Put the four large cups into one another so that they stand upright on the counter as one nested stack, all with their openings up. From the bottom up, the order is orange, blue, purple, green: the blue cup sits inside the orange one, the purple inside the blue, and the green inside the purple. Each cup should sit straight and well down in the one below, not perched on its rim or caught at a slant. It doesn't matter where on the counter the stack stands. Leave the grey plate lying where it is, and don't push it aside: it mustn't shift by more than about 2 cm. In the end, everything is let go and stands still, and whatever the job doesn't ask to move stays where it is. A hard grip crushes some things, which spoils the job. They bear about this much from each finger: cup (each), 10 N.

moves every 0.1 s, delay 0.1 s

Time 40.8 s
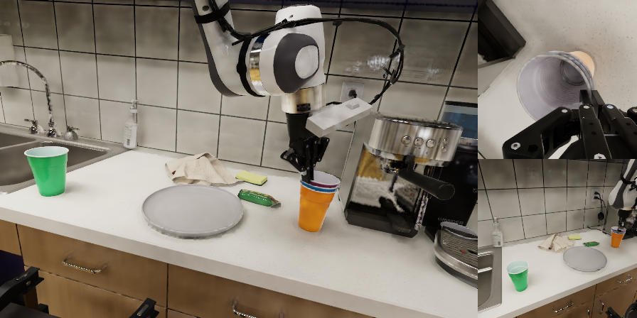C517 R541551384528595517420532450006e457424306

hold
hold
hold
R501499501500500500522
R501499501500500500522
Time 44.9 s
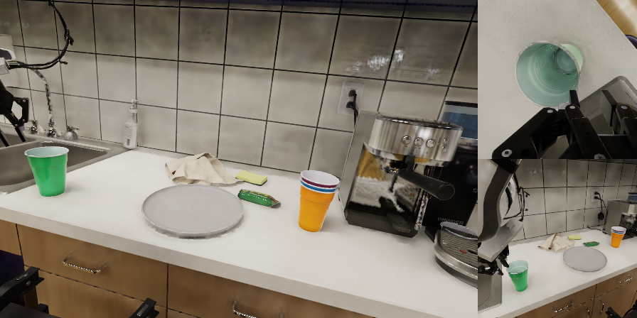C517 R361549397525595517421531448029e408424307

R503498498501503498500
R502498499
R503499501
R503499502
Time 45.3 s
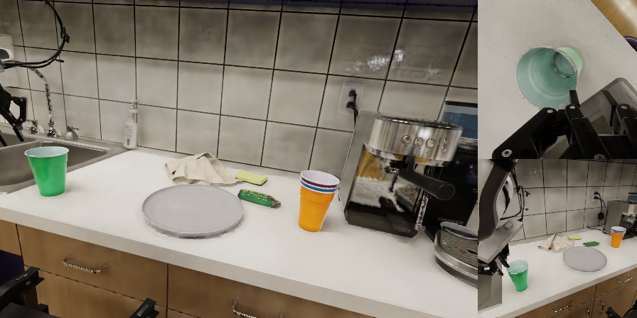C517 R360548396527595516419532450029e407424307

R503499502
R502499501
hold
hold
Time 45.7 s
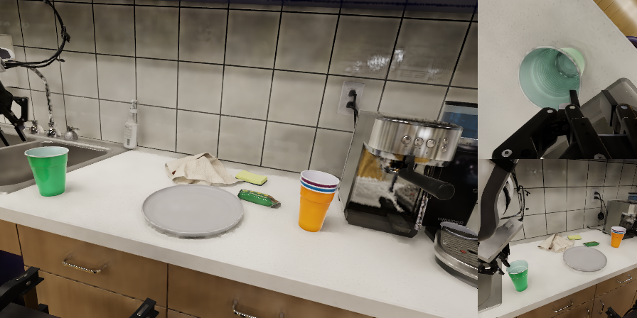C517 R361548397528595517420532450029e407424306

hold
R504507500501500499500
R507515500
R511527501501500498500
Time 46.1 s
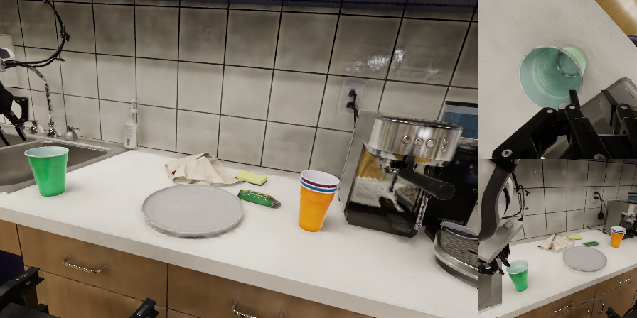C517 R362549397529594518420534450029e407424307

R512537502501500498500
R510537503
R507533503
R503521501
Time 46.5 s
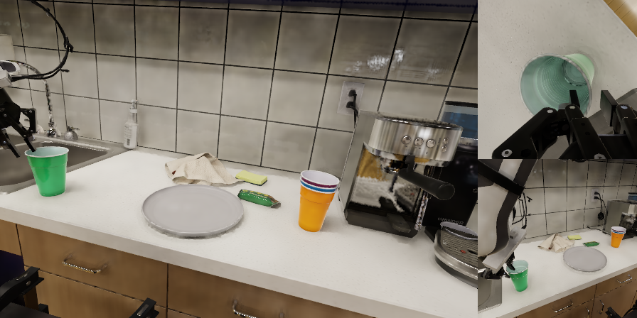C517 R366558398532593518421537451029e405426310

R500511500
R497505500
R497502500
R497502500
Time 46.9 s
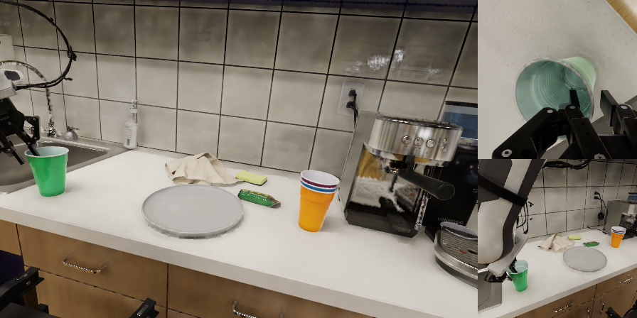C517 R366560398532593518421537451029e405428312

R498502499
R500502498500500501478
R501502498500500501478
R501501498500500500480
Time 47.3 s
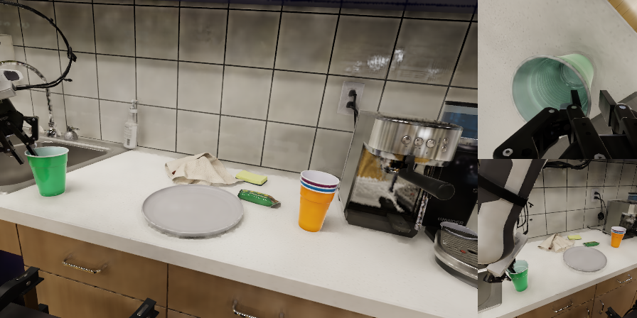C517 R366560398531593519421536451017e405428312

R501500499500500500489
hold
R500498500
R501498501
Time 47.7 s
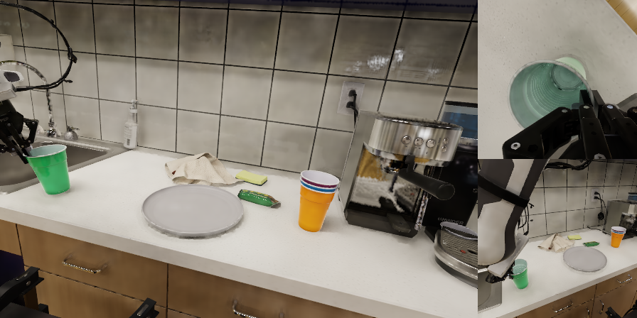C517 R366561398531593519421536451006e405428311

R503498501
R503491501501500499500
R503483501
R505468500502500496500
R509455499503500494500
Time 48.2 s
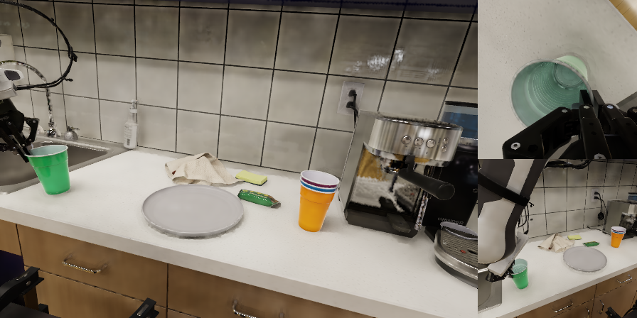C517 R366558399531593520421537451006e405427310

R512457497502500494500
R512463495502500495500
R510477494500500496500
R509488493499500497500
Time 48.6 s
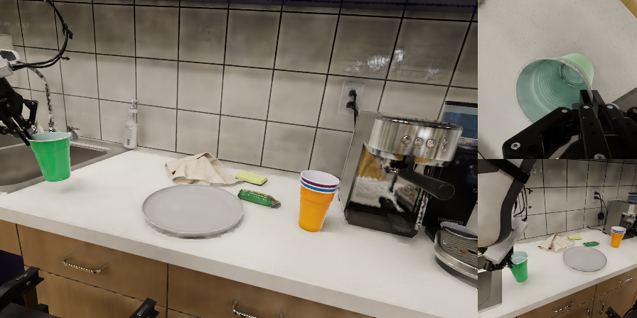C517 R368547400534591523422541453006e407423306

R506495494
R505497495
R504497496
R504497496
